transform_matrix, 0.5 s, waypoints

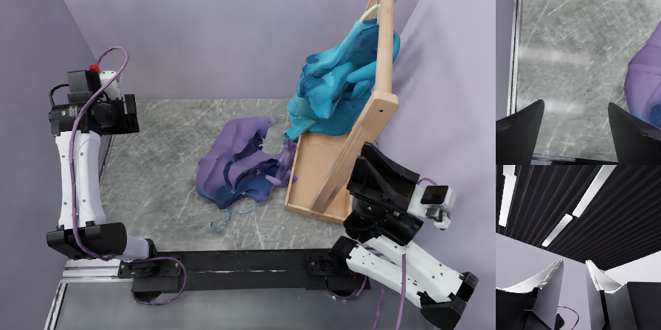R 57 -202 578, 0 19 98, 84 -53 11, 26. L 325 348 332, 68 6 -73, 10 -100 0, 71. Camera -186 3 956, 52 -2 -86, -2 -100 1
right matrix: -0.537 0.844 -0.002 0.057 -0.828 -0.527 0.194 -0.202 0.162 0.105 0.981 0.578; gripper: 0.026
left matrix: 0.724 0.096 0.683 0.325 0.071 -0.995 0.064 0.348 0.686 0.002 -0.727 0.332; gripper: 0.071

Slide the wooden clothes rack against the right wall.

right matrix: -0.080 0.969 0.234 0.091 -0.781 -0.207 0.590 -0.074 0.620 -0.135 0.773 0.488
left matrix: 0.725 0.100 0.682 0.325 0.073 -0.995 0.069 0.349 0.685 0.000 -0.728 0.332; gripper: 0.072
